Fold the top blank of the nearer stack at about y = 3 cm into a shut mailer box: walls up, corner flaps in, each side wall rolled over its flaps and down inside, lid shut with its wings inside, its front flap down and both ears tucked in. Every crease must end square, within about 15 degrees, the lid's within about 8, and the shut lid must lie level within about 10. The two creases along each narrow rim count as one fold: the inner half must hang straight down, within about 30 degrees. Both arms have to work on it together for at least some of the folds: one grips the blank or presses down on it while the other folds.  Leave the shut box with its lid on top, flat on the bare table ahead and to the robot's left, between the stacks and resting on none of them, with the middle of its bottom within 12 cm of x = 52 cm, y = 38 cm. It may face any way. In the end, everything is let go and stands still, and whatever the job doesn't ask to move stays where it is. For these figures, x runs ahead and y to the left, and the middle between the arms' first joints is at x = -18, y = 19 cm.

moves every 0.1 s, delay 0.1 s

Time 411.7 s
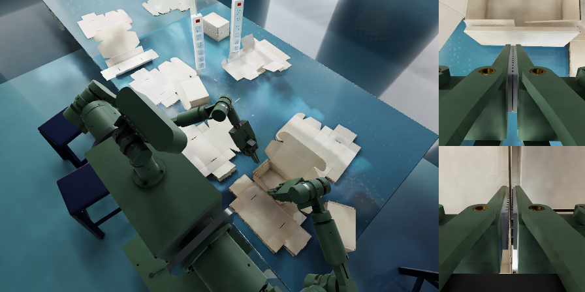C558 R556750341475593528425500433002e586693247 L545743378545582464429508430000e440706402

L507501492
L509501491
L509501491
L504500495
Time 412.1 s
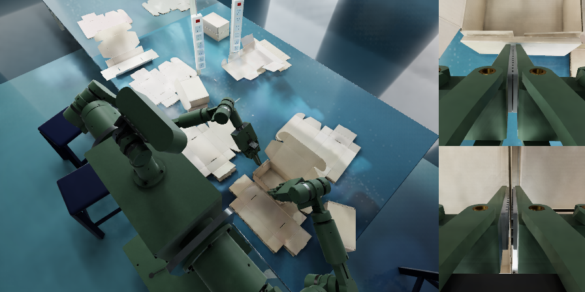C558 R556750341475593528425500433002e586693247 L548744375545582464429508430000e441705401

L501500498
L495493508
L489485517
L491473523495500497500
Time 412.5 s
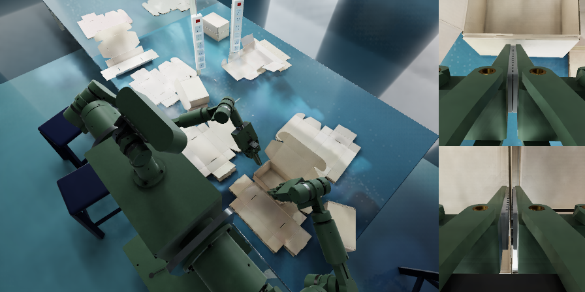C558 R556750341475593528425500433002e586693247 L547742376544582464429507430000e441704402

L495465527491501493500
L496461530489501490500
L496459531488500490500
L498477518494500495500
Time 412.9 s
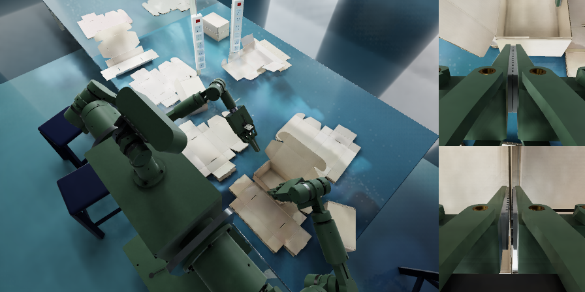C558 R556750341475593528425500433002e586693247 L544726387552570452429505430000e438704409

L500494505
hold
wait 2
L513508510498500498500
L526516520496500497500
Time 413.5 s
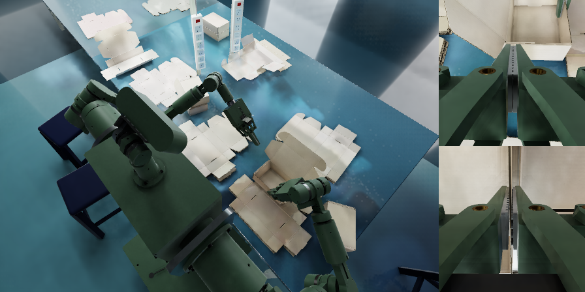C558 R556750341475593528425500433002e586693247 L545723391555567449429505430000e438702412

L529519524496499498500
L529517524497499497500
L517511514
L505503505
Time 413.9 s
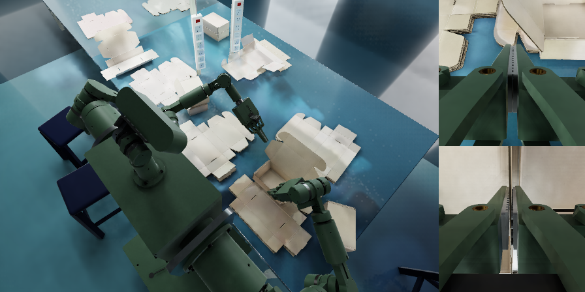C558 R556750341475593528425500433002e586693247 L557731400558562446429504429000e442697415

L506502497
L509504492
L508504490
L507503490
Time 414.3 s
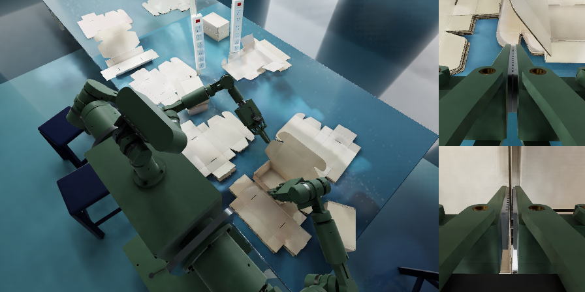C558 R556750341475593528425500433002e586693247 L560732399558561446430504429000e443696414

L500498490
L493494491
L493492491
L495491491
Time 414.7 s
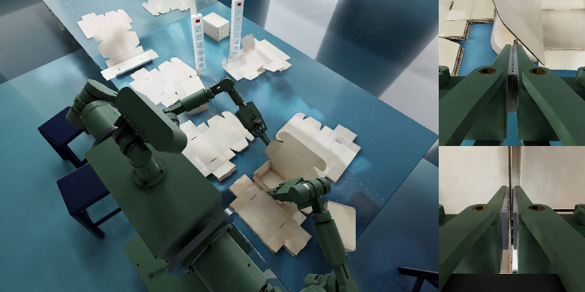C558 R556750341475593528425500433002e586693247 L559731394558561446430504429000e443698412

L497491490
L498492489
L500493488
L501494487
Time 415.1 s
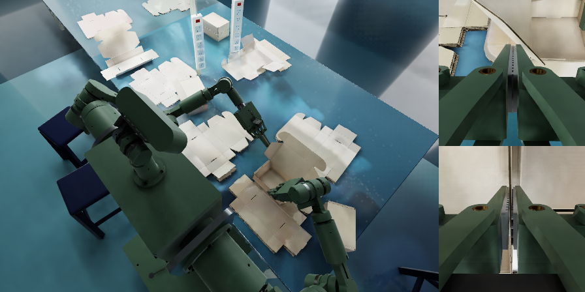C558 R556750341475593528425500433002e586693247 L558727390558562446430504429000e443699410

L503495486
L505496486
L507498487
L509499488
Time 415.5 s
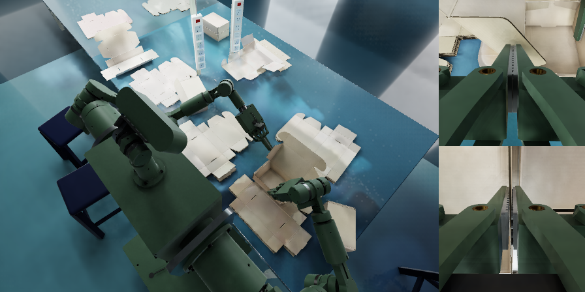C558 R556750341475593528425500433002e586693247 L559725384558562446430504429000e444700407

R500500500501500500515 L505499493
R500500500501500500515
R500500500500500500513
hold
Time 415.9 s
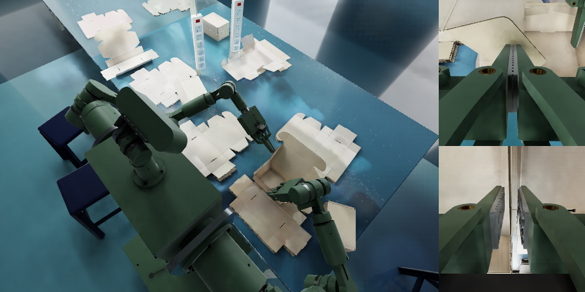C558 R556750341475593528425500434014e586693247 L561725382558561446429504429000e445699406

hold
hold
hold
R500500500500500500517 L493492507
R500500500500500500517 L485484514
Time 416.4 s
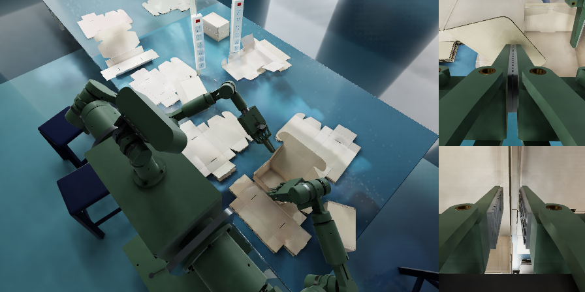C558 R556750341475593528425500434017e586693247 L560724382558561446429504429000e445699407

R502485497500500500512 L487484522500500500514
R505471494 L492485528500500500509
R507466495 L495486534500500499518
R507465495 L497486537500500499511
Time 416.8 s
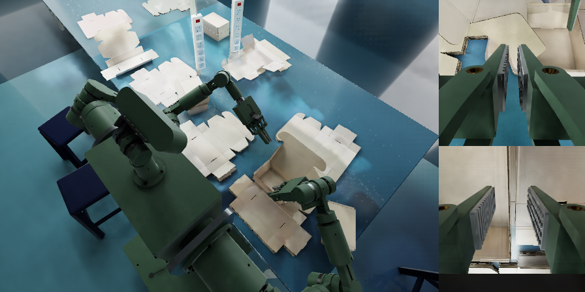C558 R558742339475593528425500433031e588691247 L556717392557561446429504429009e444696412

R504480497e500499505 L502485525493495507521
R501496500e495506503 L507483513486489513516
L511481507483487516525
L512481506481486517518
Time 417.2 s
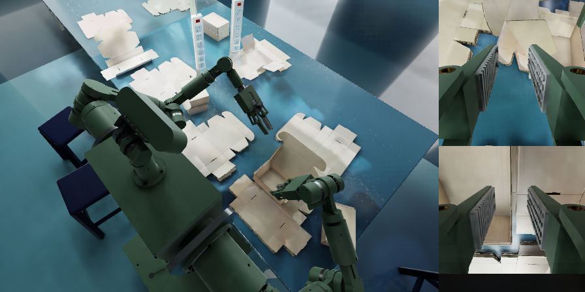C558 R559735338475593528425500434031e589689249 L557711402555561443439484423031e448687419

L512479506481486517526
L511480505481486518517
Re495505502 L507487503490492510511
Re495505502 L502495501
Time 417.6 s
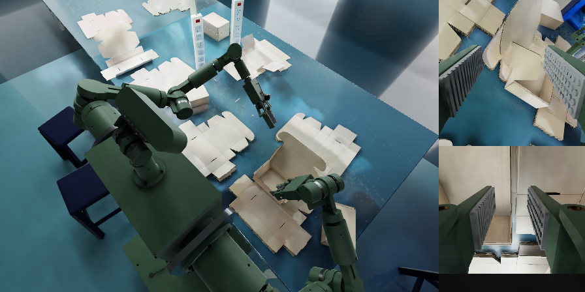C558 R559735338475593528425500434031e589689249 L562704404552559438463450422057e455674421

hold
hold
hold
hold
hold
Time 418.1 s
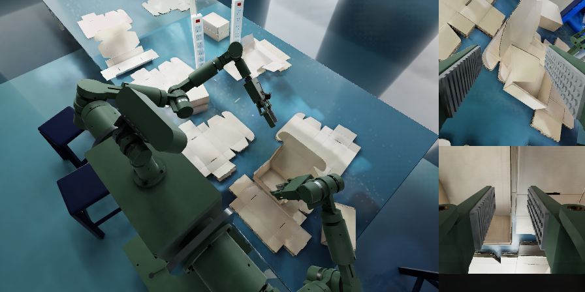C558 R559735338475593528425500433031e588690249 L562703404552559438464449422058e456673421

hold
hold
R517492487507502504487 L511510491498500501500
R534485473514503507487 L522521482497501503500
